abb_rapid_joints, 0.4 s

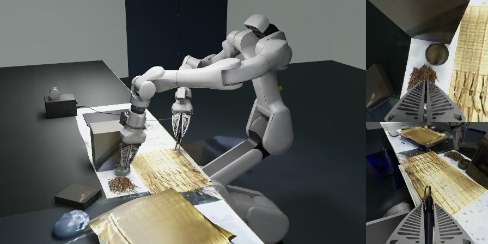R joints -89 -60 4 -151 44 -59 23, 352 -56 80, 34 63 -70, 88 -47 0, 22. L joints -14 35 93 -76 -17 49 -58, 664 169 73, 23 -9 -97, -96 -20 -21, 1. Camera 975 1683 816, -32 -88 -34, -94 35 0
T_ROB_R: MoveAbsJ [-89.4,-59.9,4.0,-150.7,43.9,-59.1,23.0], vmax, fine, tool0;
T_ROB_R: g_MoveTo 21.9;
T_ROB_L: MoveAbsJ [-14.4,35.4,93.0,-76.4,-17.4,49.4,-57.8], vmax, fine, tool0;
T_ROB_L: g_MoveTo 1.0;

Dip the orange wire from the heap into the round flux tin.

T_ROB_R: g_MoveTo 0.0;
T_ROB_L: MoveAbsJ [-11.6,46.2,92.2,-75.5,-15.7,24.2,-57.1], vmax, fine, tool0;
T_ROB_L: g_MoveTo 6.5;
